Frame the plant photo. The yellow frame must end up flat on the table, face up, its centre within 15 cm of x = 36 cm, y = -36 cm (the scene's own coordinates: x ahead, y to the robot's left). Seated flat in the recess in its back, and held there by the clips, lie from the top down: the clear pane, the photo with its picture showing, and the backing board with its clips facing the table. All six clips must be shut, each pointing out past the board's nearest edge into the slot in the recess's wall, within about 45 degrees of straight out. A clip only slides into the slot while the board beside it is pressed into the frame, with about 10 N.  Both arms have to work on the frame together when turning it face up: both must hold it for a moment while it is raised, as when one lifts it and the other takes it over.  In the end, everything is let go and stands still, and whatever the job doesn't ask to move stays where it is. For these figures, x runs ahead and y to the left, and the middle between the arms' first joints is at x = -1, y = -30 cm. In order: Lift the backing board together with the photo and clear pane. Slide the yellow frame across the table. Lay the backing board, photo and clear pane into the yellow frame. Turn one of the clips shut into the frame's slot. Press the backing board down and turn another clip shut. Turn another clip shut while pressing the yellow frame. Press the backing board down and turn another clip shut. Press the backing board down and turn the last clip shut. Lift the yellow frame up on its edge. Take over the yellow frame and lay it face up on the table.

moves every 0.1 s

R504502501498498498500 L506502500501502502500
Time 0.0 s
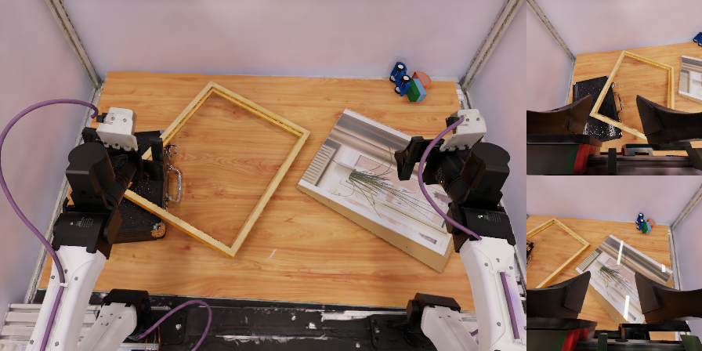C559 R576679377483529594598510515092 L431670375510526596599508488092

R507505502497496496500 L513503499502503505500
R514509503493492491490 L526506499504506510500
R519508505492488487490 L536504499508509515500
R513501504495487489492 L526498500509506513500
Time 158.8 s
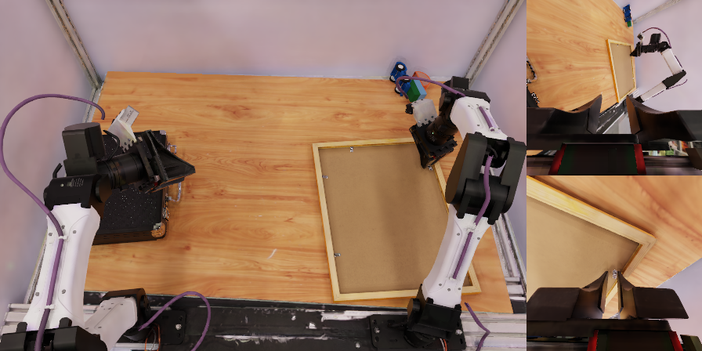C559 R603733402491598519591500541020 L455675362569543557561422485051

R499503502
R499505501499501500500
R499507501498501500500
R499506501
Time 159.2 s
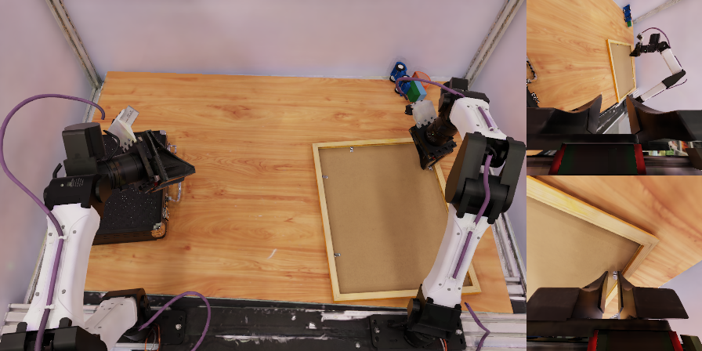C559 R603734402491598518591501541020 L455675362569543557561422485051

R500500500500500500500
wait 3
R501499503501500499488
R503497505502501499488
R503498505501501499491
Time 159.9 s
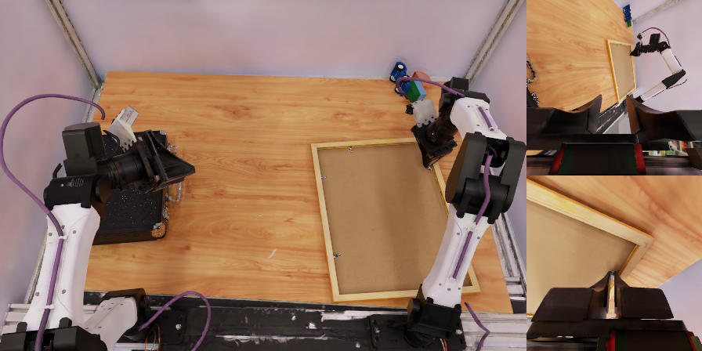C559 R603734402491598519591500541007 L455675362569543557561422485051

R503500503
R502505500498501500500
R501511496496501500500
R499518492494494501500
R497525486491487501500
R498525487491480501500
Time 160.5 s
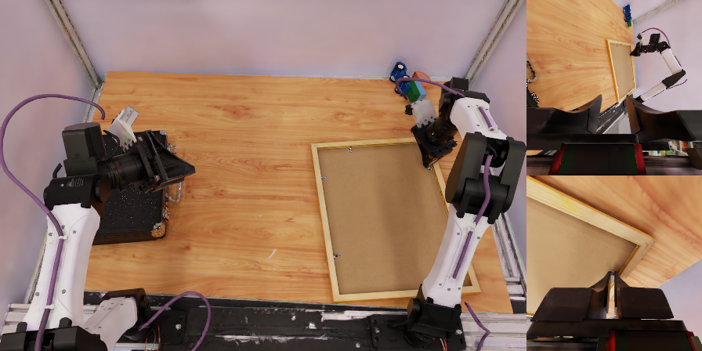C559 R603734402491598519589500545007 L455675362569543557561422485051

R497525487491476502500
R498524486491473501500
R498524487492472501500
R498524487492471501500
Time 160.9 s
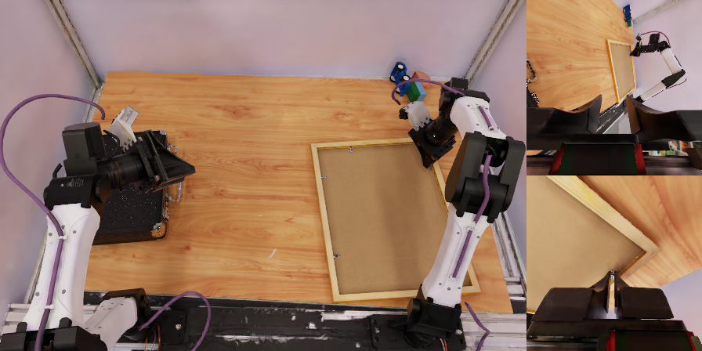C559 R603734402486598516578500563007 L455675362569543557561422485051

R498524487492471501500
R498524487492471501500
R499524487493471501500
R499524487493471501500
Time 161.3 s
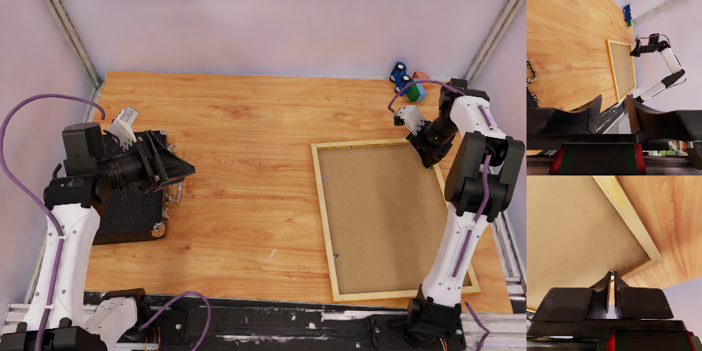C559 R603734402483598513563501578007 L455675362569543557561422485051

R499524487493471501500
R499524488492470501500
R499524488492470501500
R499524488492470501500
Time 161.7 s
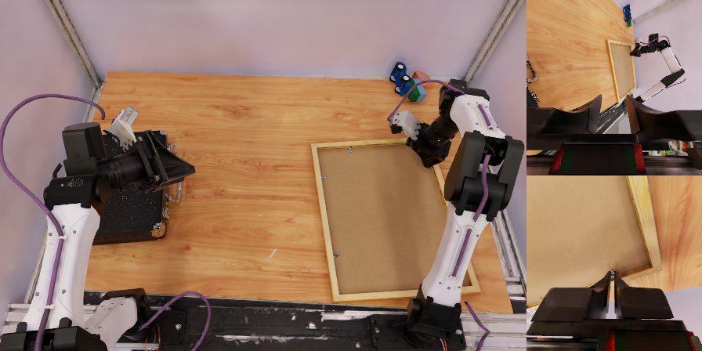C559 R602734401480598508539501592007 L455675362569543557561422485051

R499524488493470501500
R499523488493470501500
R500523488493471500500
R500523489493471500500
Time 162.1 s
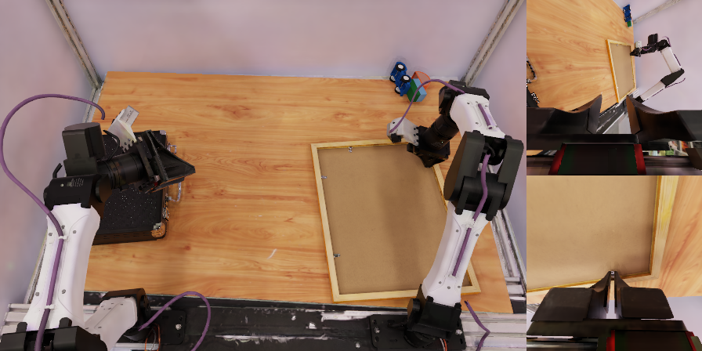C559 R602734401479598503515500599007 L455675362569543557561422485051

R500523489493471500500
R500523489493478500500
R500523490493485500500
R501513495496491499508
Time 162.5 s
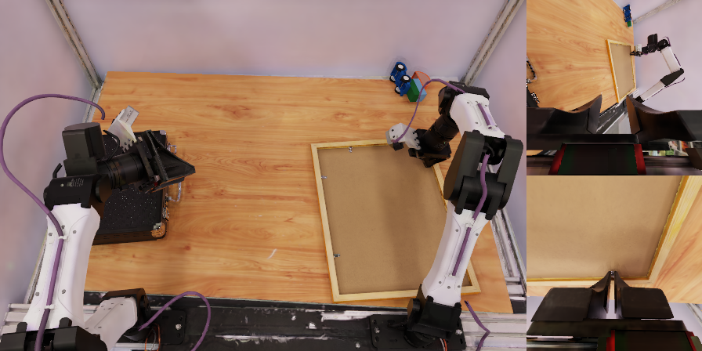C559 R602734401479598499499500600007 L455675362569543557561422485051

R502503500499494499508
R502495504502495498507
R502488509505496498500
R502484509505496498500
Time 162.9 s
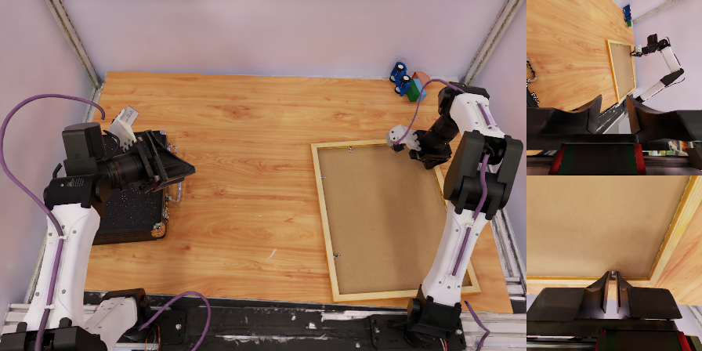C559 R603734400479598498496501600014 L455675362569543557561422485051

R502480509505497498500
R501473505505498499500
R499466500504499499500
R495458490505505503511
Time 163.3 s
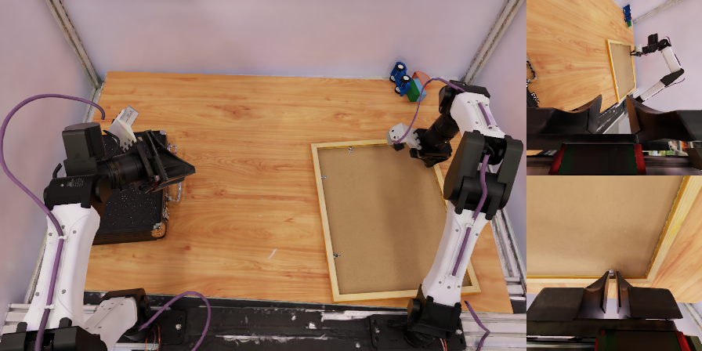C559 R603733401479598499495500600015 L455675362569543557561422485051

R492449483507511507511
R489443476509518511516
R486445473509522513509
R487452473508524514514
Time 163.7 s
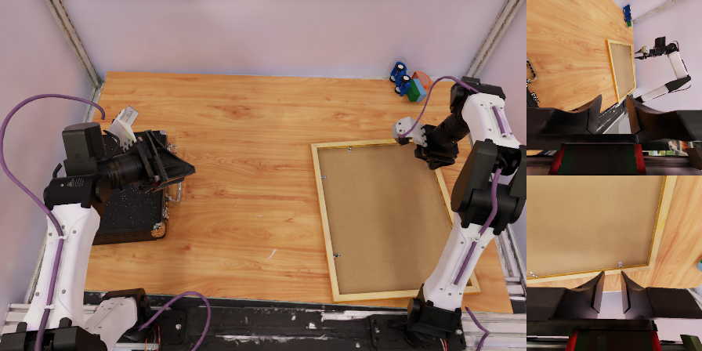C559 R600722395473596507506494600033 L455675362569543557561422485051

R486458476508525515508
R485459477509525516514
R485458478510525516508
R485456479510525516514
